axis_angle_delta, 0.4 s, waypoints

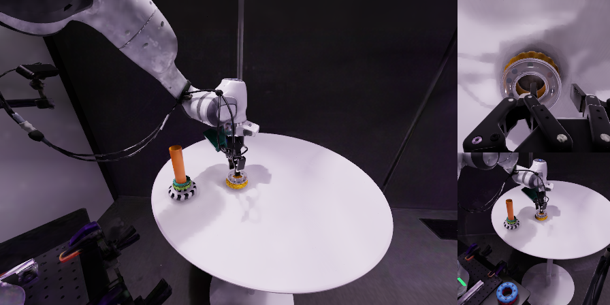R 679 -4 44, 1 -1 -100, 34 94 0, 46. Camera 254 -418 454, 60 63 -48, 72 -69 -1

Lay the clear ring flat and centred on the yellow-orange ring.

position: -0.3 0.0 7.7; rotation: 0.12 0.99 0.03 0.4; gripper: 4.6
